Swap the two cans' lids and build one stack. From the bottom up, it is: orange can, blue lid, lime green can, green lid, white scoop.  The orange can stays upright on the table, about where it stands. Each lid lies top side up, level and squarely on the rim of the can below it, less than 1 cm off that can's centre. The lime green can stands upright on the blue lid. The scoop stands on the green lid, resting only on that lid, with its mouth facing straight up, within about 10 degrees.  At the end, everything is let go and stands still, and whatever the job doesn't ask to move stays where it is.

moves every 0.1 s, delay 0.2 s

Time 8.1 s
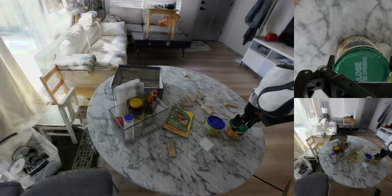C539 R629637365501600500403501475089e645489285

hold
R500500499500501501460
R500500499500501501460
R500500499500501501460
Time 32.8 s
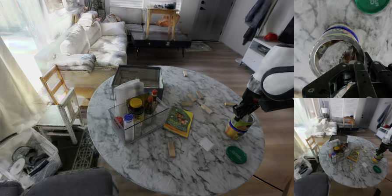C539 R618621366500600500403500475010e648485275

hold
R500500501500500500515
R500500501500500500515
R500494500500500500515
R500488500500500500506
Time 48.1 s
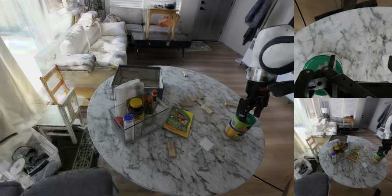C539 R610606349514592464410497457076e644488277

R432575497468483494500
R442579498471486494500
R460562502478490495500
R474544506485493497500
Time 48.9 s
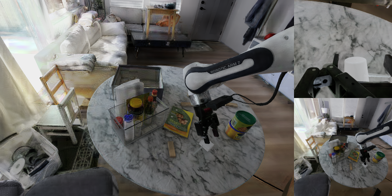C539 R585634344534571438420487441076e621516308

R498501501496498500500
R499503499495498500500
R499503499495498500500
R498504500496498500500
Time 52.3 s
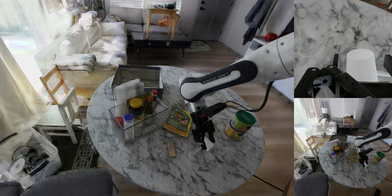C539 R585644343535568436422484440076e619523312

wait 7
R500499500500500500460
R500499500500500500460
R500499500500500500460
R500498500500500500460
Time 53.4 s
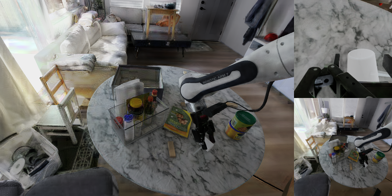C539 R585644343536568436422484439063e619523312

R500498500500500500460
R499498500500500500460
R500495500500500500460
R500493500500500500460
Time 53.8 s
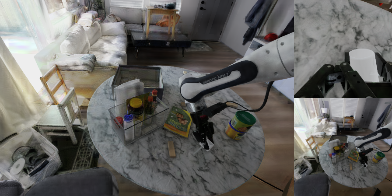C539 R585644343536568436422484439045e619523312

R502481501502499501490
R505469501503499502490
R515447505510496507490
R524429508517493512490
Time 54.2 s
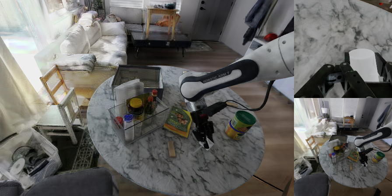C539 R585642344536569437423484439045e620521310

R535417512525490519490
R544410511530488524490
R551420509532487528490
R555433506533487529490
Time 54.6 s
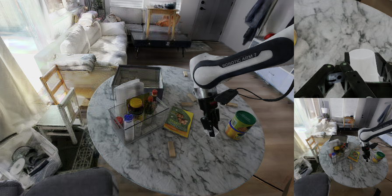C539 R589621352527585456431486429045e630502296

R555459504532487531490
R551478503530487533490
R549492505527487535490
R545498507525487534490
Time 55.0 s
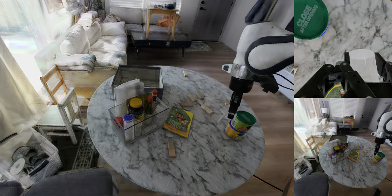C539 R602605358506599485444491417045e645485273

R534499506519491525490
R529498509517492524490
R516496508512494518490
R516494512513493522490
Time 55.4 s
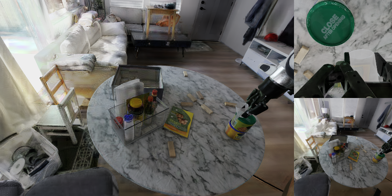C539 R616605361472596507458494409045e655481258

R512494512511494518490
R516493515512493521490
R518493516512493523490
R516505515510493522490
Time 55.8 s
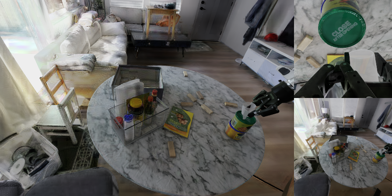C539 R622605363454587515466497406045e659481258

R515518516509493520490
R508522517506495513490
R503522518503497508490
R499515518502498504490
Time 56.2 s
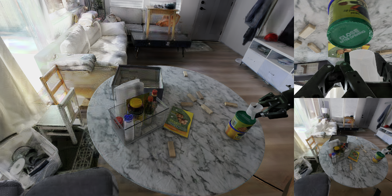C539 R628607364436575519472500404044e660482262

R496507517501499503490
R497503515501499503490
R497502514501500503490
R497501514501500503490
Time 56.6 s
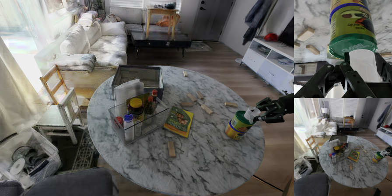C539 R628613365435574517474500404045e658483269

R498502513501501503490
R498501513501501503490
R498500513501500503490
R498499513501500503490
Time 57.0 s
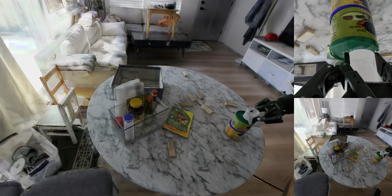C539 R628614365435574517474500404045e657483270

R498497513501500503490
R498497513501501503490
R498497513501501503490
R499498511
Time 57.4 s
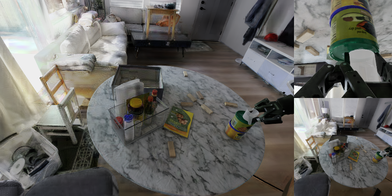C539 R628614365434573517474500403045e657483271

R500500507
R500501504
hold
hold
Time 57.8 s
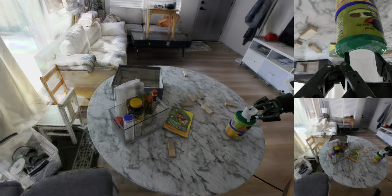C539 R627613368433572518473500404044e656484273

hold
R500498498
R500498498
R500498498
R500498498
R500498498
R500498498
R500498498
R500498498500500500520
R500498498500500500520
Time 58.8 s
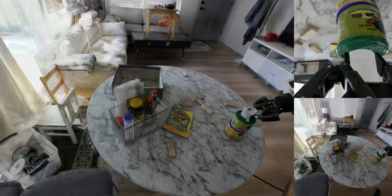C539 R627614368433572518473500404044e656484273

R502496498500500500520
R505494497500500500513
R510487495
R515481493
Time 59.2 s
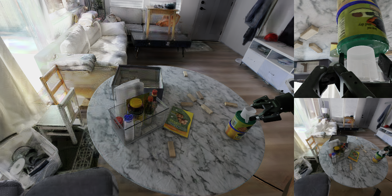C539 R627613369433572519473500404065e656484272

R520468491
R522457490
R522452489
R520452489
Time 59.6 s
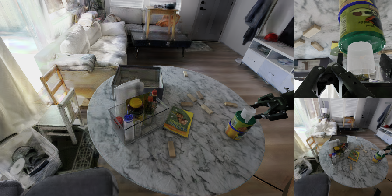C539 R632607368433572518474501403065e659483267

R515463489
R510474491
R506487492
R503496494
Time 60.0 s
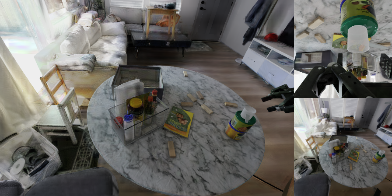C539 R637594366432571520474502404065e664482257

R502501496
R502502497
R503502497
R503501498
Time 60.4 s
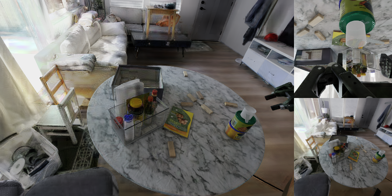C539 R637593366432571520474502404065e665482254

R502501499
hold
hold
hold
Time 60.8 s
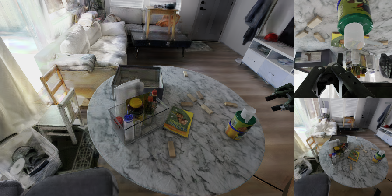C539 R638593365433572518473500404065e665482254

hold
hold
hold
hold
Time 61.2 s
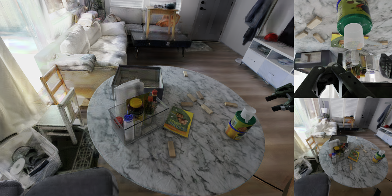C539 R638593365433572518473500404065e665482254

hold
hold
hold
hold
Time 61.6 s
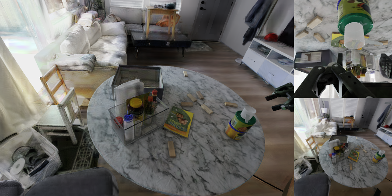C539 R638593365433572518473500404065e665482254

hold
hold
hold
hold
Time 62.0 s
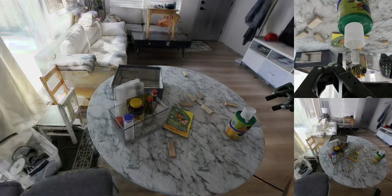C539 R638593365433572518473500404065e665482254

hold
hold
hold
hold
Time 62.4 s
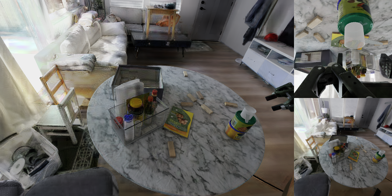C539 R638593365433572518473500404065e665482254

done
